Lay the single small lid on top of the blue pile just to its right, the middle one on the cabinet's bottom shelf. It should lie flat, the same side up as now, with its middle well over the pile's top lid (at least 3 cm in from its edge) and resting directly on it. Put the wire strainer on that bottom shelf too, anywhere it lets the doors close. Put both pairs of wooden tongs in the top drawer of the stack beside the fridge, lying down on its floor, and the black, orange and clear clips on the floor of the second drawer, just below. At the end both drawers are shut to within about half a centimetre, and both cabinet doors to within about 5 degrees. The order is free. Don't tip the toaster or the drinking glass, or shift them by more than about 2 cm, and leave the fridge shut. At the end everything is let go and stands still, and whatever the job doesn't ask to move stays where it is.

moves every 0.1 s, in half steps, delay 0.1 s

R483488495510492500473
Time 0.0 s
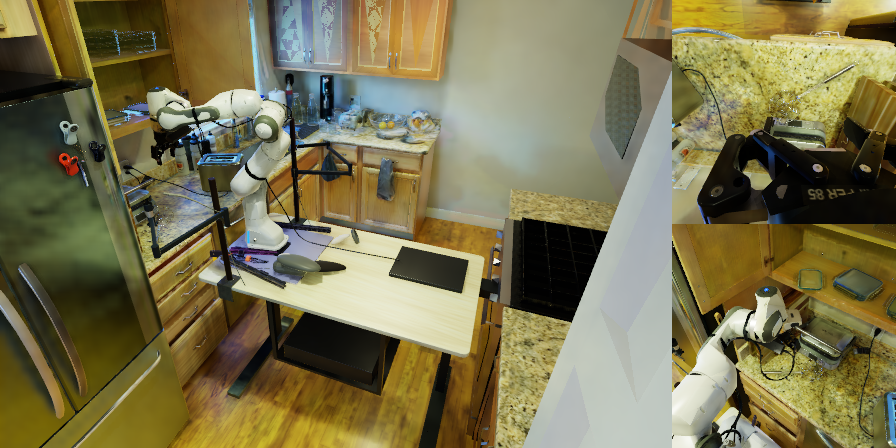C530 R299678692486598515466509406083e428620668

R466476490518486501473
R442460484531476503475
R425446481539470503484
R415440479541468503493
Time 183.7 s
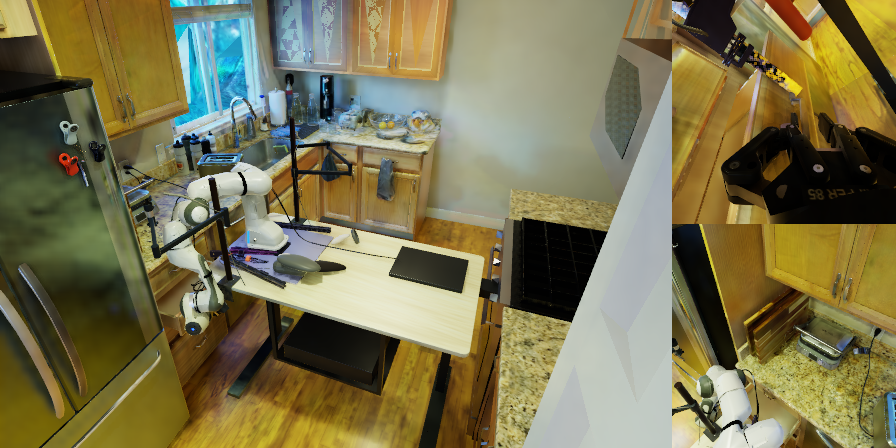C530 R343842645496533594561576476027e342709627

R487500494
R489500494
R491500496
R491500497
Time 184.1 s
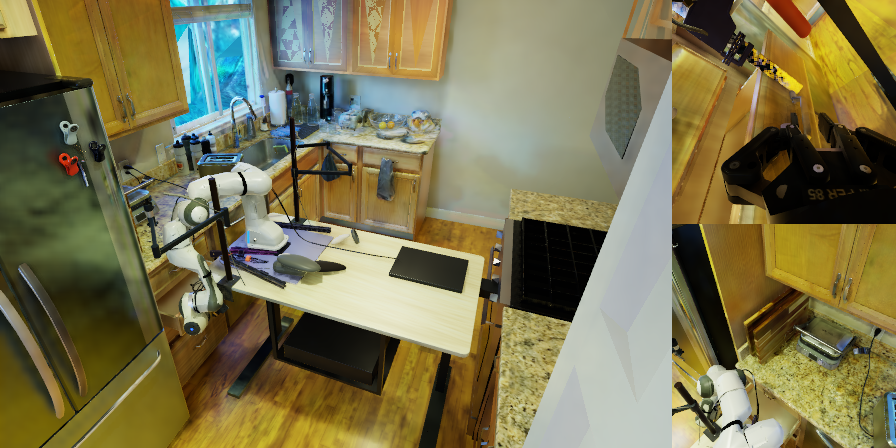C530 R342842645497534594559576475027e342709627

R492488479497504509500
R495476460495514515500
R492458445492522522500
R495440436489528526500
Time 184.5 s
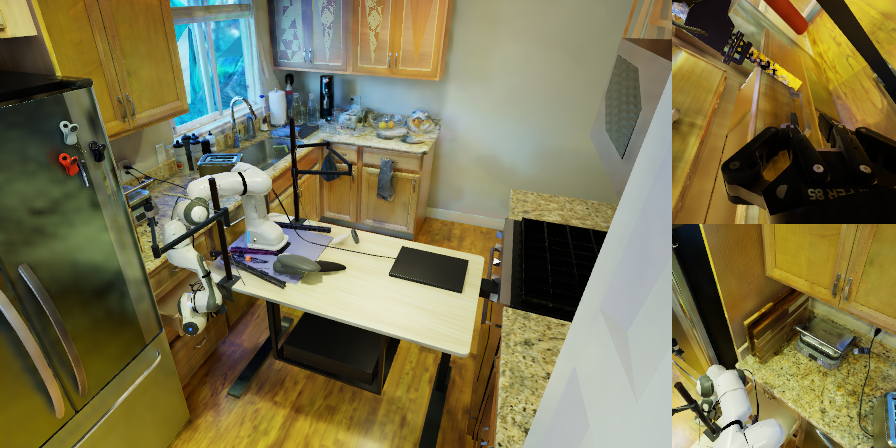C530 R341842642496535593555579472027e342708627

R492418443487530527500
R489402451487530527500
R481386473485526527500
R476376492483520528500
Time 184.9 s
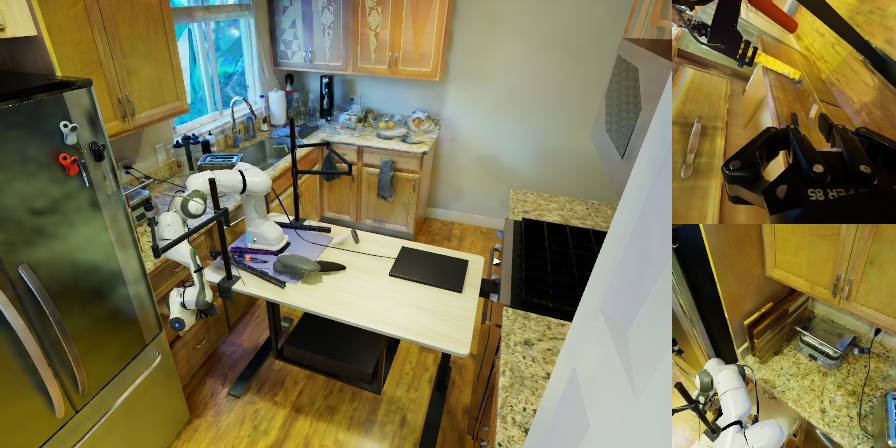C530 R336833631501543590538583460027e340698628

R462364513481514532500
R452354527478508535500
R454348539476506535500
R458344546473504533500
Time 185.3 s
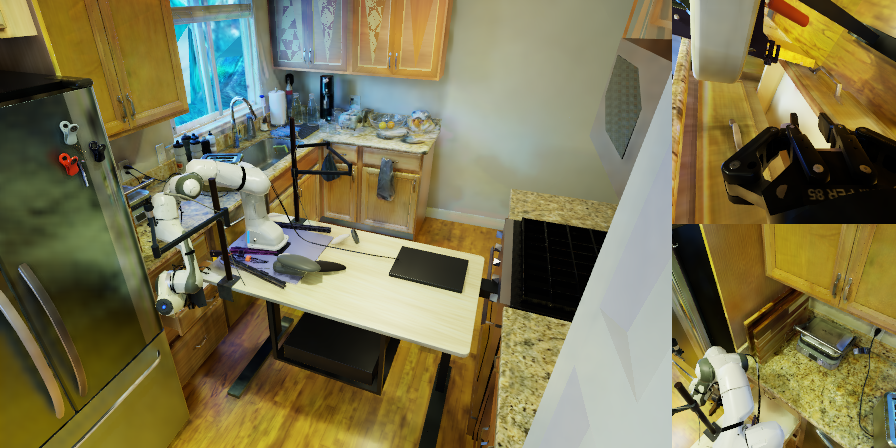C530 R326816629500551586521584450027e337679633

R463342553471504532500
R466342557471502532500
R466342559469502530500
R468344559469502530500
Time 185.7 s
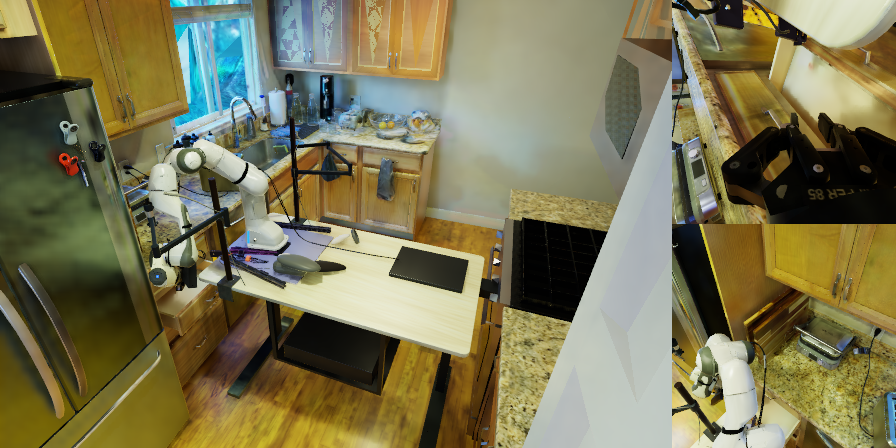C530 R316795634492562578505579439027e340653645

R473354556470502526500
R477364555472502523500
R495404541480502516500
R509442529489500508500
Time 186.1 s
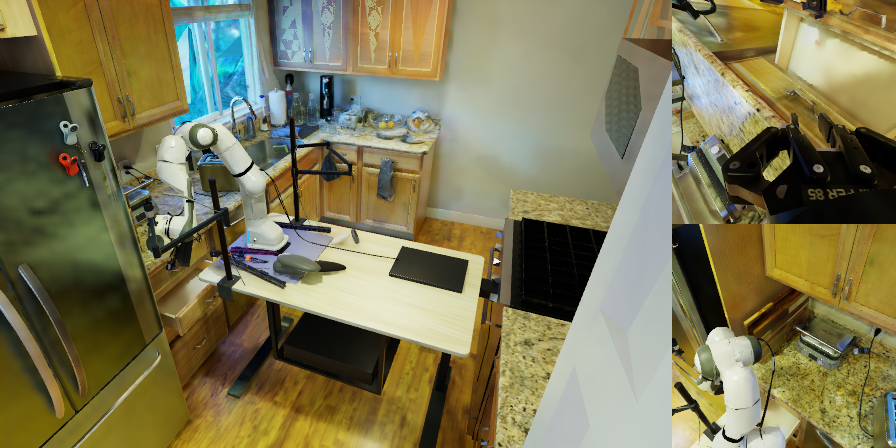C530 R308775640485571569493569428027e351633657

R521476515
R525496504
R522504500
R518504499
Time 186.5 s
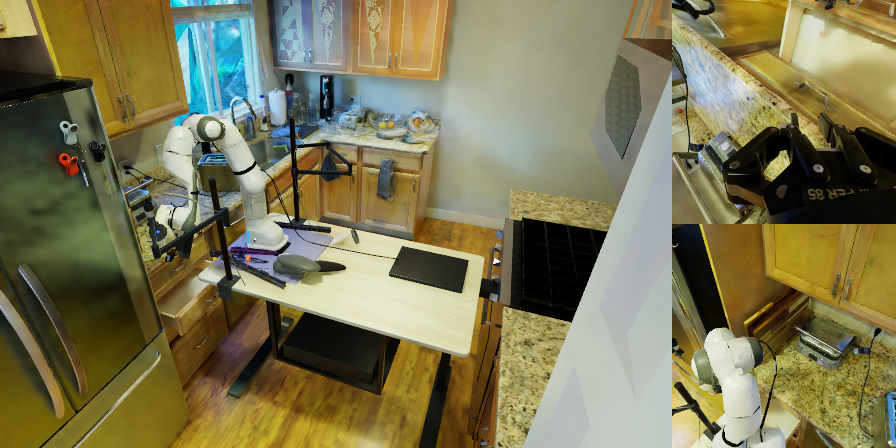C530 R308770643482572567491567426027e358627661

R514502499
R510500500
R506498501
R502496502
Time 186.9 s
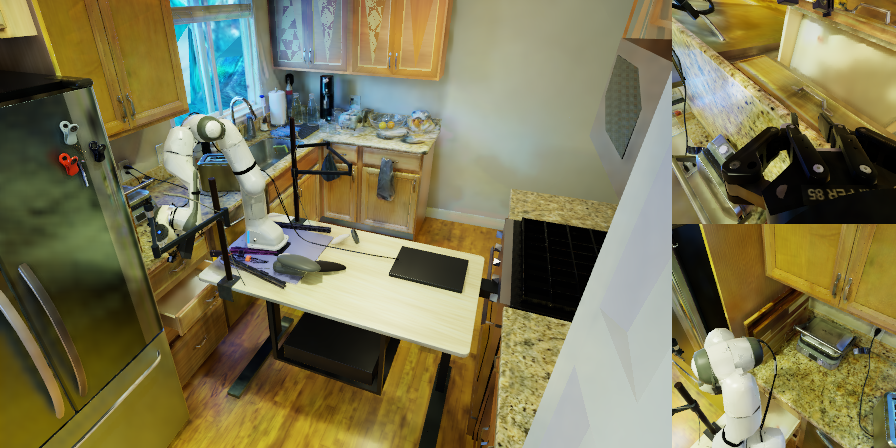C530 R310770643483573567491566426027e358627661

R500496500
hold
hold
hold
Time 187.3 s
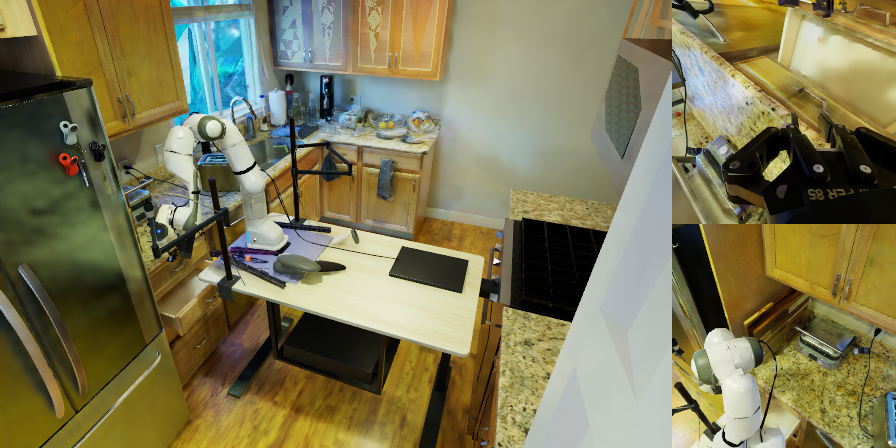C530 R310770643483573567491566425027e358626662

hold
hold
R486466501492504503518
R474430501485508507518
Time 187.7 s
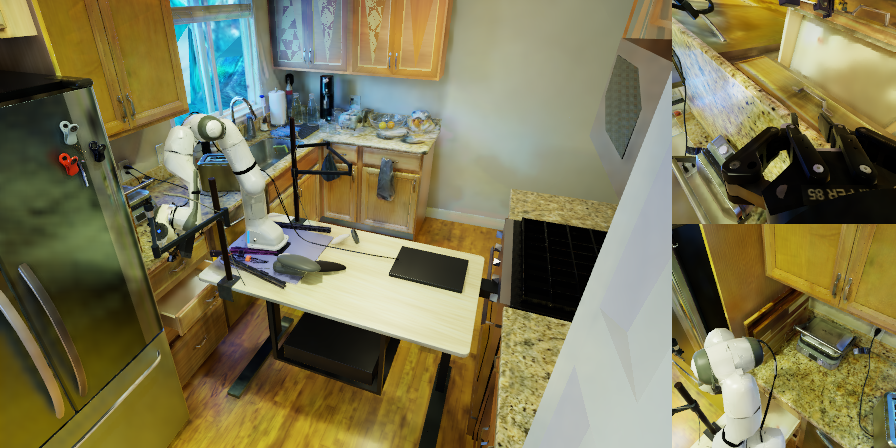C530 R310770643483573566492566425027e358626662

R459384499477510510516
R451350501474510513507
R455332498474510515500
R465326496474508515500
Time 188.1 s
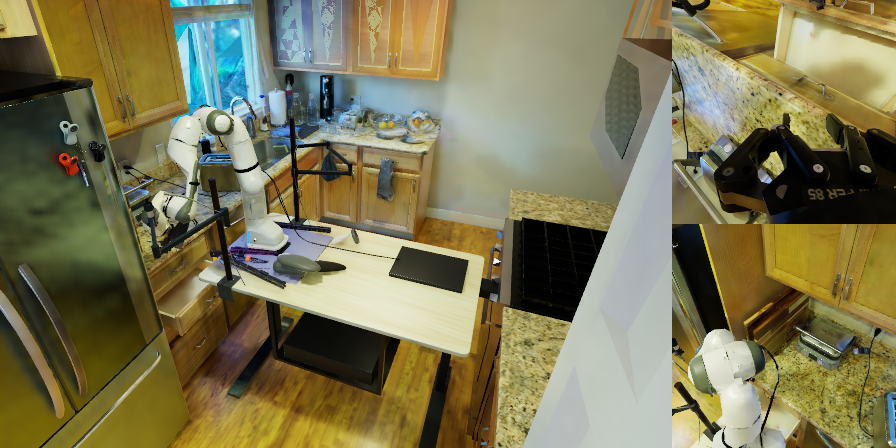C530 R304756641485579559485557419046e370620667

R476330488476508514500
R483334483480506514500
R492338477484504513500
R497340474488504510500
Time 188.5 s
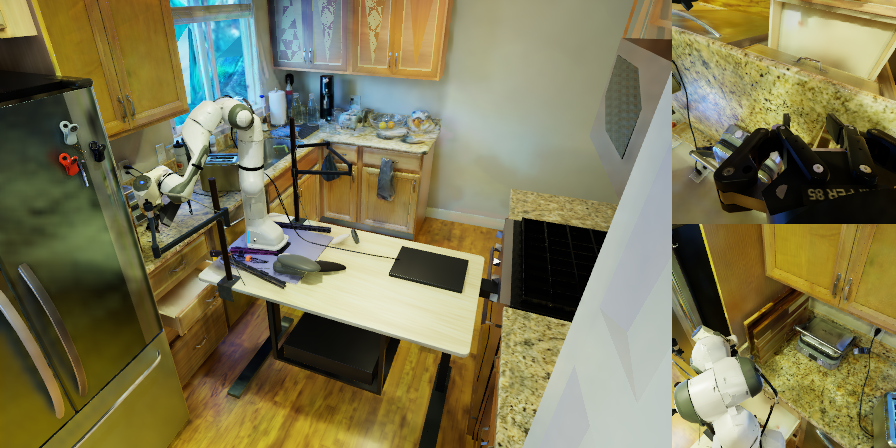C530 R299731638481585549478545413045e390614673

R506340464491502508500
R512340453495500505500
R520342443
R527346436500498502500
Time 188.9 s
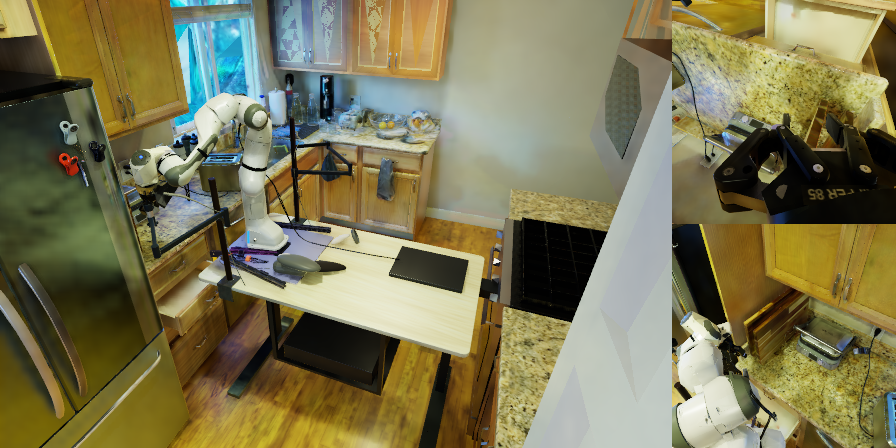C530 R300708633476587544476538411045e404613677

R530352430502496502500
R533356425503496504500
R534360421505496505500
R534362417505496507500
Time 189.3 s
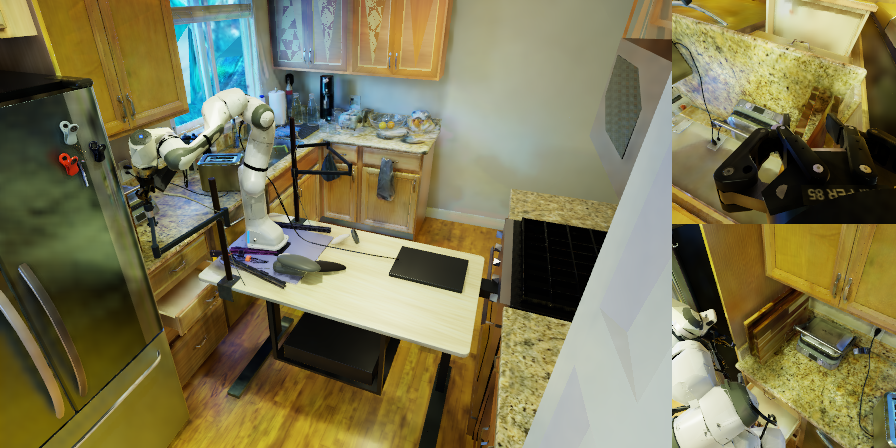C530 R305686623471586542477537410045e409613678

R531364411504496509500
R526364406504496513500
R517368401504498520500
R511374394505500526500
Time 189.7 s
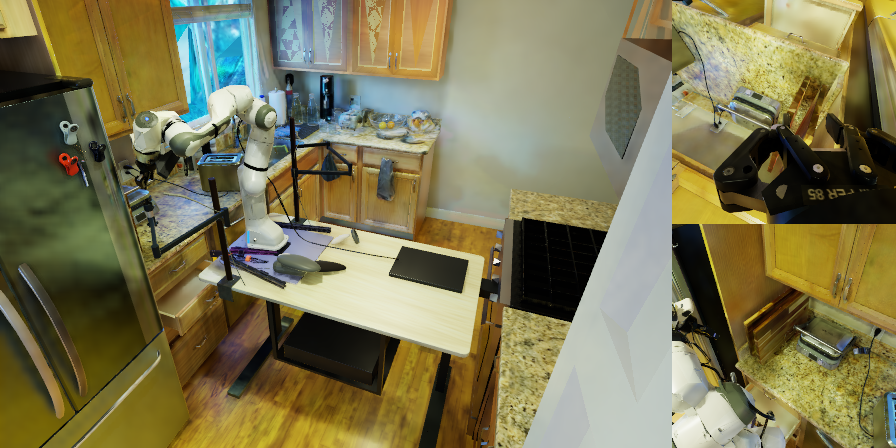C530 R312665610463583541480536409045e410614677

R508384385502500532500
R504390375500502536500
R497392370497502541500
R492392367494502544500
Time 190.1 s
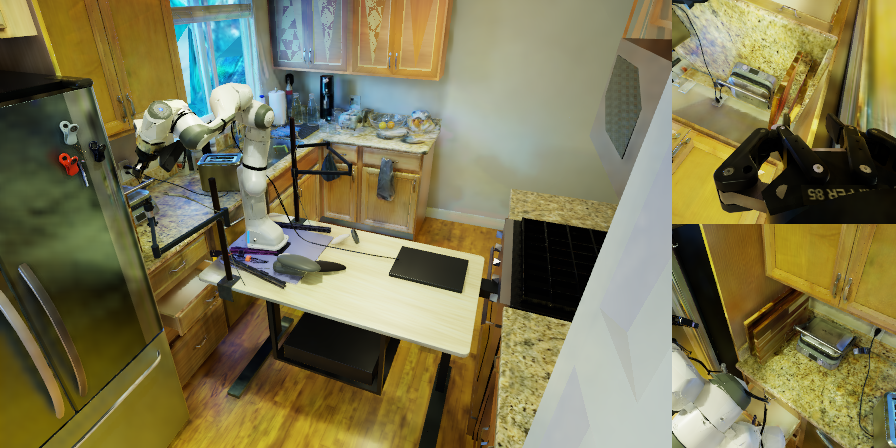C530 R317647595446574540479534408045e405614673

R482392367490500546500
R475392370486500547500
R467394374484500546500
R463396377482498546500
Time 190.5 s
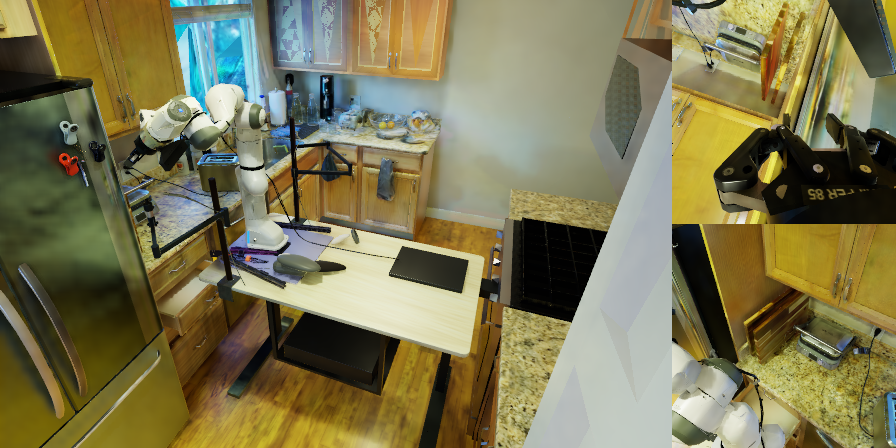C530 R318629577425556535477527407045e396615665

R458400380480498544500
R457404384480498544500
R455406388480498544500
R456408390480496544500
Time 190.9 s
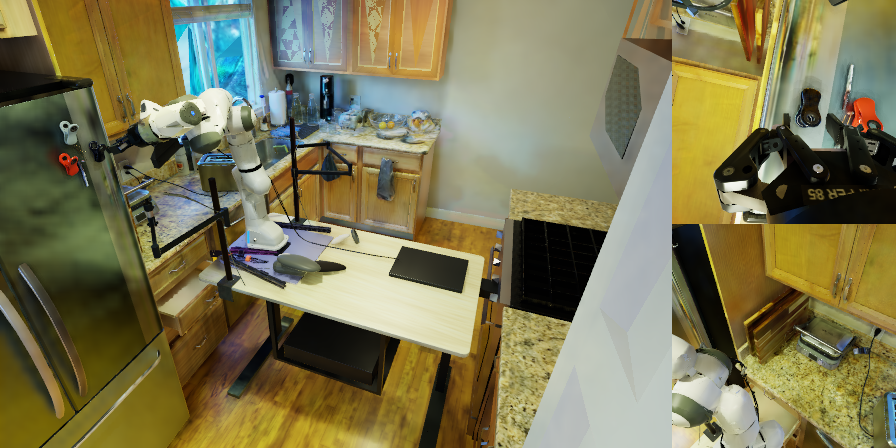C530 R315610560410535527478516404045e388618656

R456416400481498542500
R454422405481496540500
R461454430484498525500
R467482453488500512500
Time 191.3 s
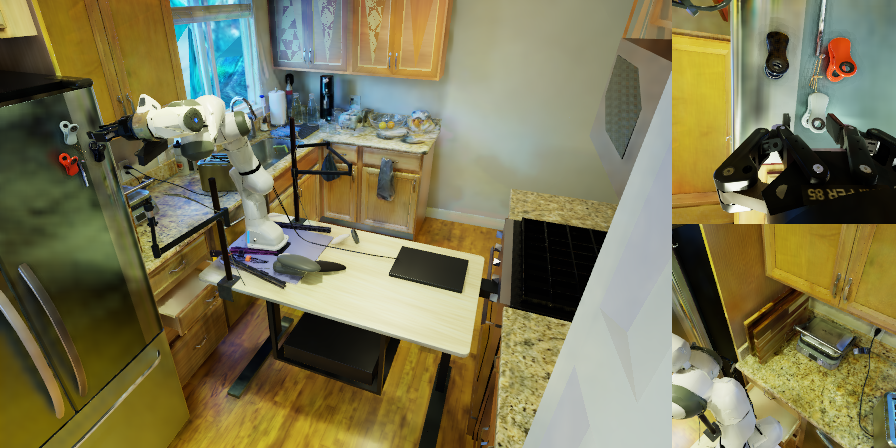C530 R312595548403515521480506402045e384623646

R473500472491502504500
R478504482492504503500
R481504483492504503500
R481508483492504503500
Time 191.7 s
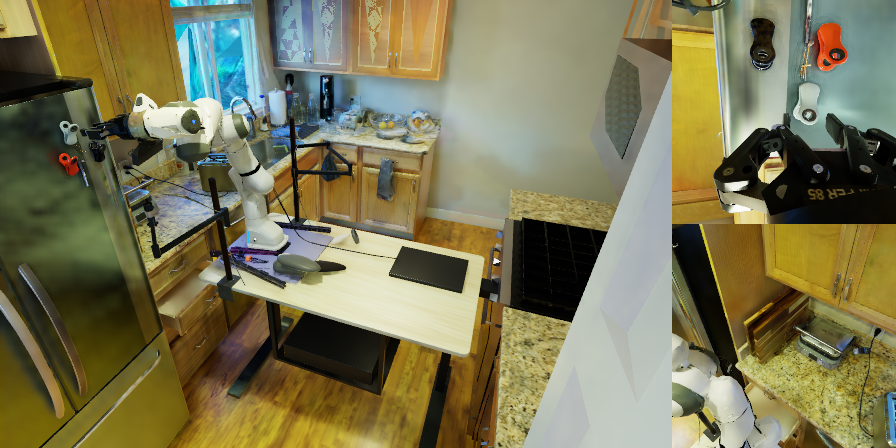C530 R311593545403513520481503402045e383625643

R483510485494504501500
R486510490
R493506495
hold
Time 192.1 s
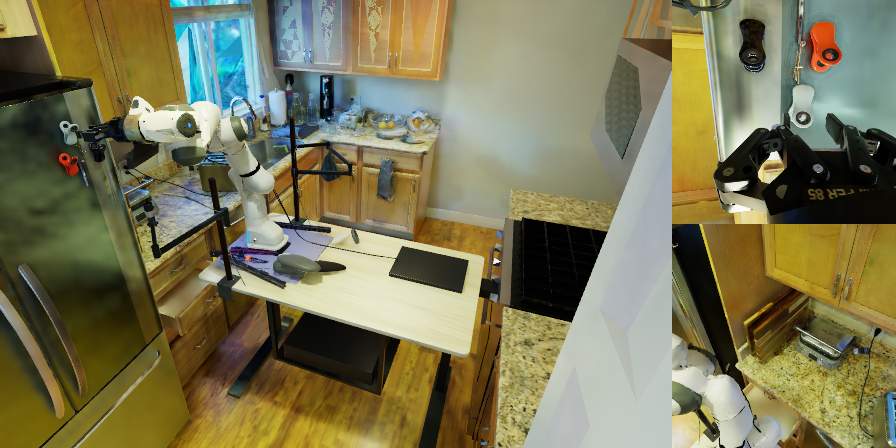C530 R308594543403512520479501402045e382627640

R503496506
R506496509
R506498509
R503500508
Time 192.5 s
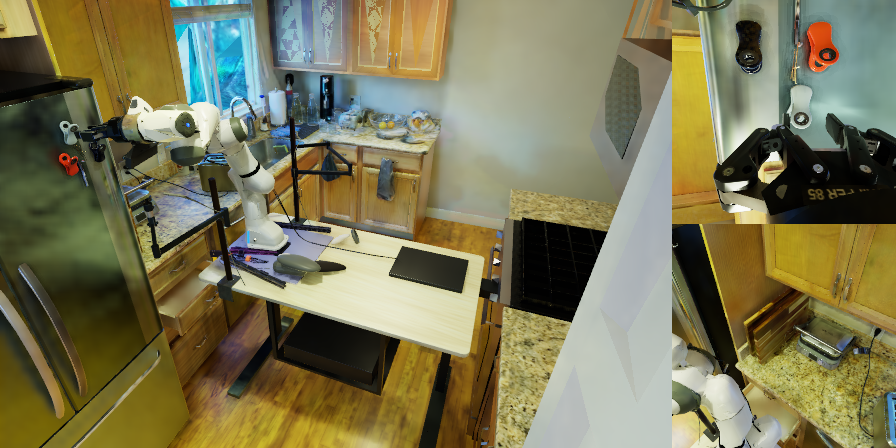C530 R308594542403513520479499402045e382628639

R503500506
R503500506
R503500504
R503500504
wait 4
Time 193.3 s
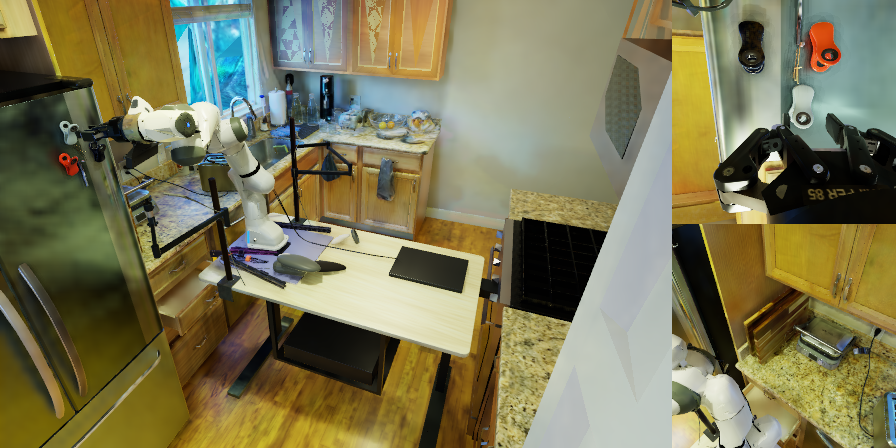C530 R308594543403513521479500402045e382628639

hold
hold
R496502501
hold
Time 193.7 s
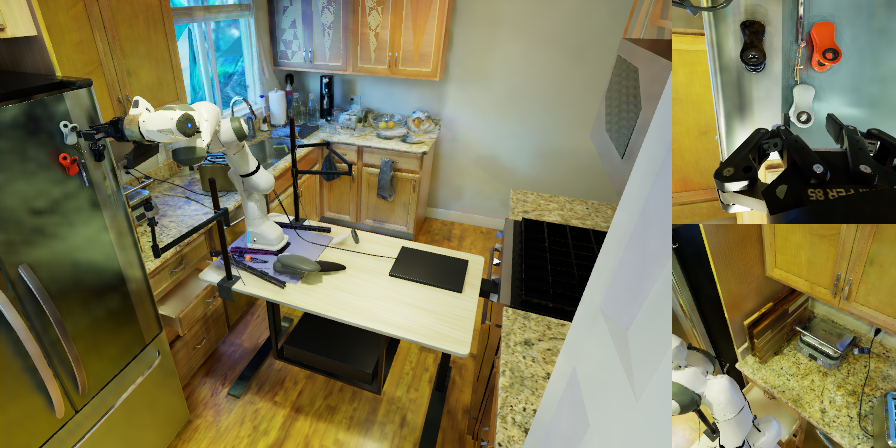C530 R309594543403512521479500402045e382627640

hold
hold
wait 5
R474504505
R448508514500498500500
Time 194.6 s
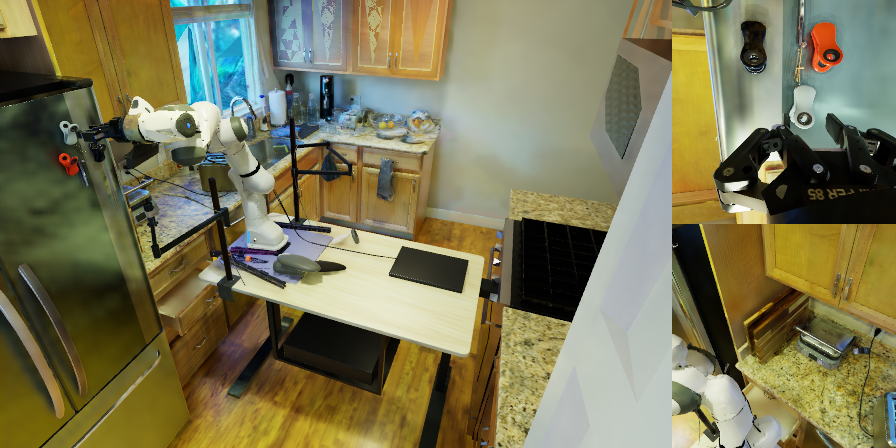C530 R308594543403512521478500402045e382627640

R434508516
R432506516
R440504515
R449504509
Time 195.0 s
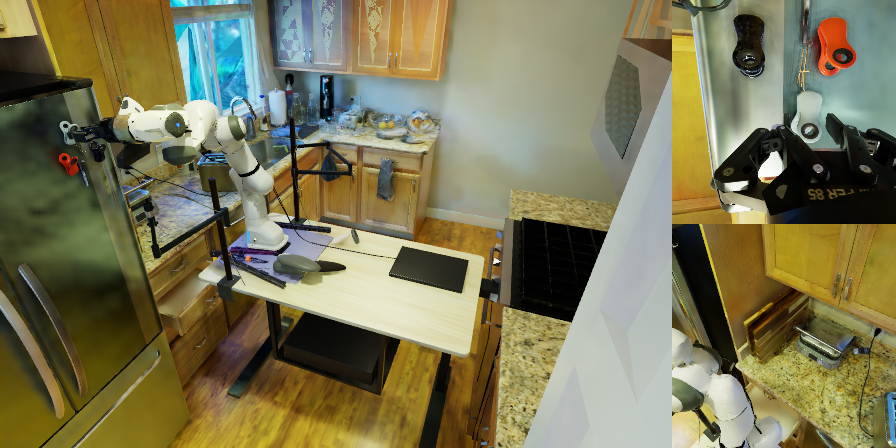C530 R299596546403514521478500402045e379626643

R468502504
R484500501
R496498499
R501496496
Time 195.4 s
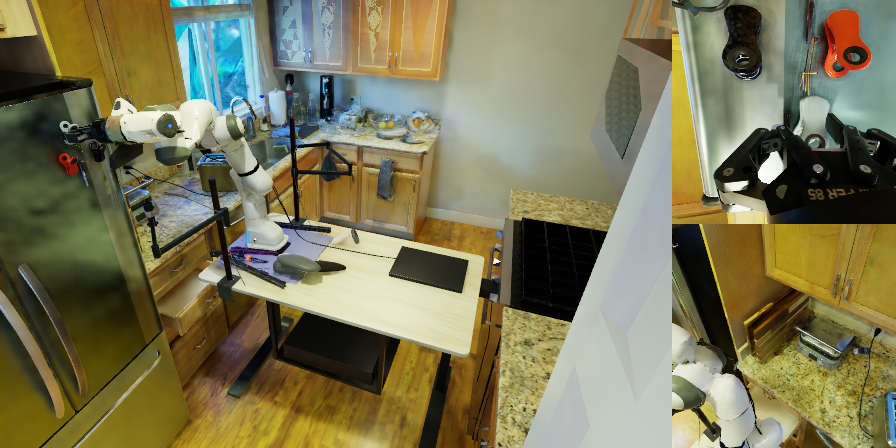C530 R294597547403513521478501402045e378626644

R501496496501498504460
R499496496501498504460
R498496498500498502460
R496496501500500502466
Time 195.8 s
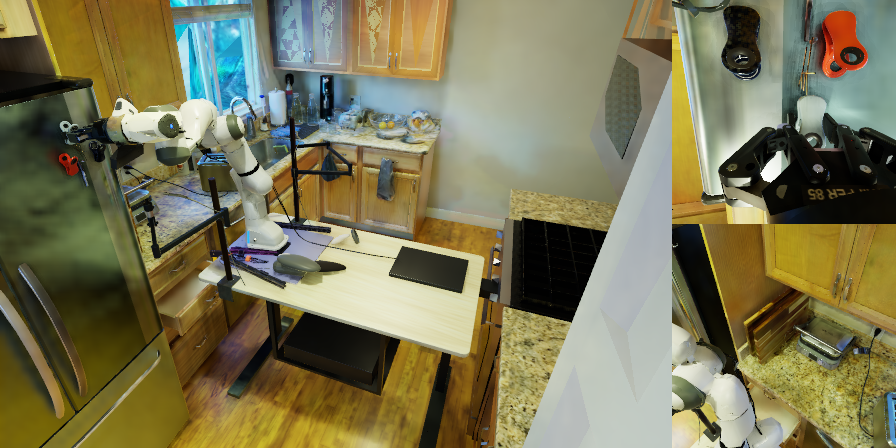C530 R295596547403513521479501402033e378625645

R494498501500500502467
R494498501500500502467
R494496501500500502467
R494496501
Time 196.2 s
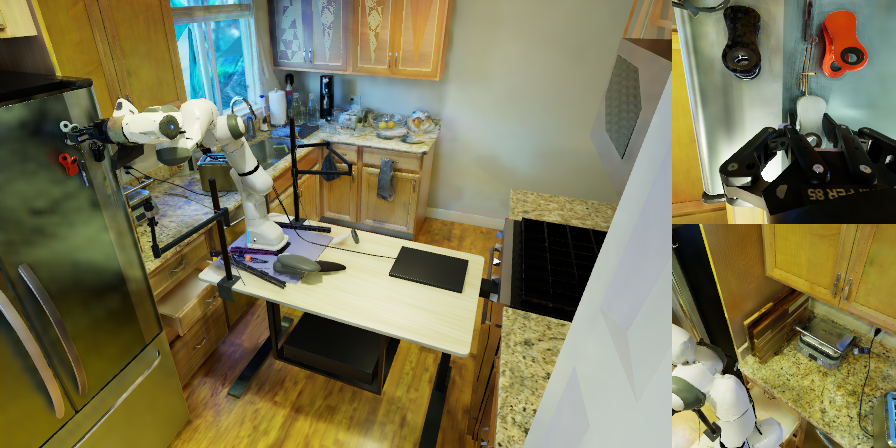C530 R295596547403512520480501402032e378625645

R494496501
R494496501
R494496501
R494496503500486500490
R494496503500474500490
R505498507500466500490
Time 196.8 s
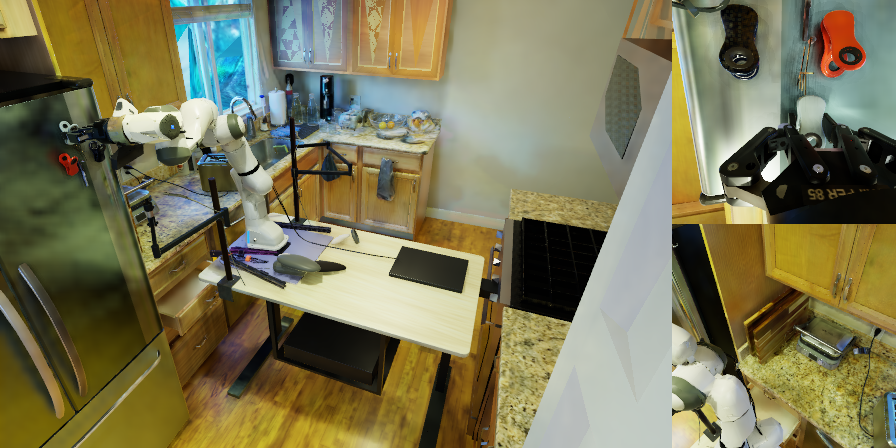C530 R294596545402512517483500401032e379624647

R517498515500466502490
R546504518503478504490
R575508519505492503490
R578512514
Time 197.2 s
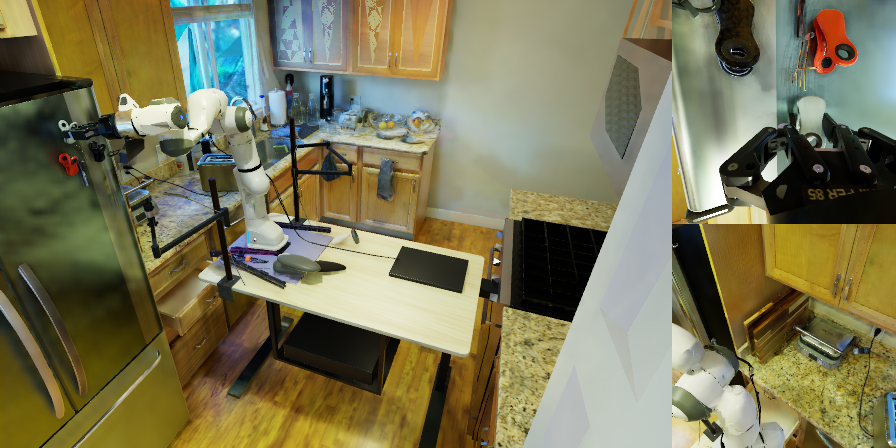C530 R296595546401513500499499400032e385618659

R580526524504504499490
R571538546503512495490
R567546567505518493490
R563548580504520491490
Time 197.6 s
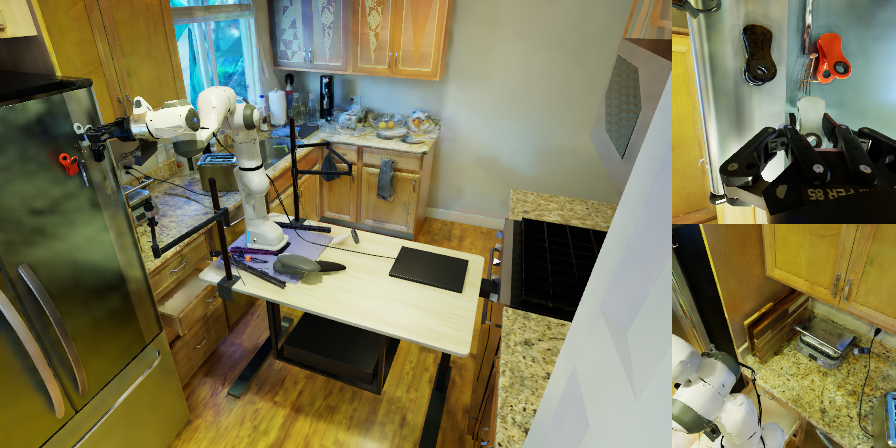C530 R305599549401515502499501400032e392615663

R560548585505520493490
R554542584505520493490
R548536575505518495490
R542530564506514497490
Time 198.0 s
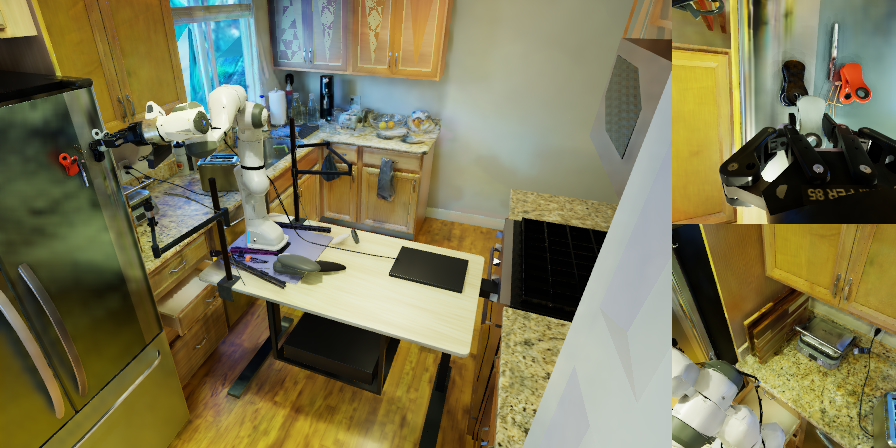C530 R311607559403520510490503401032e399614668

R538524552506512497490
R534520545506510497490
R533516537504510497490
R531512527504508497490
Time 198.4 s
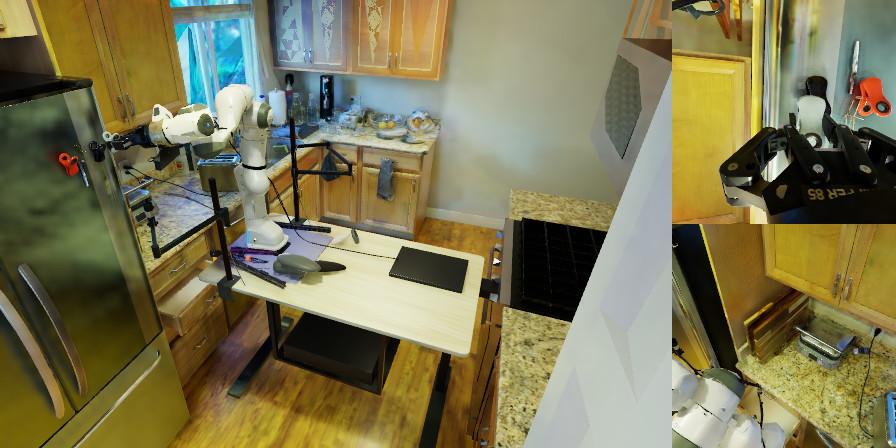C530 R313611567404522516485504401032e405614672

R530510521504506497490
R529510517504506497490
R529508517504506499490
R529508517504506499490
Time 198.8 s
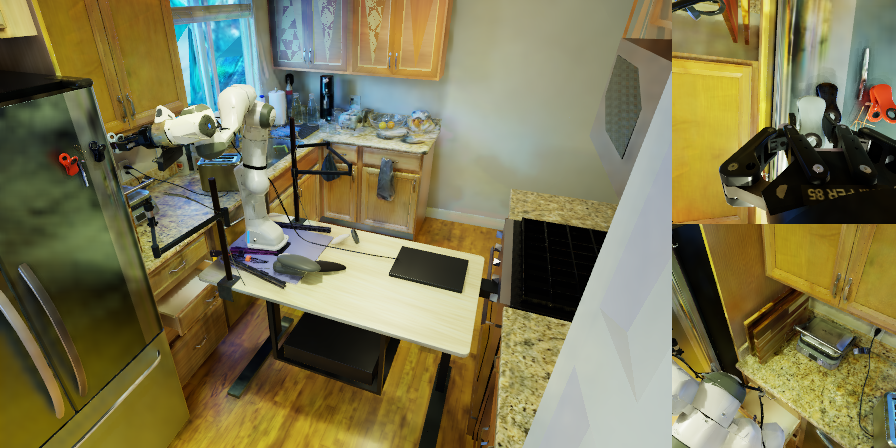C530 R315613570404523518482505402032e407614674

R528506511
R528502507
R525500502
R524498500
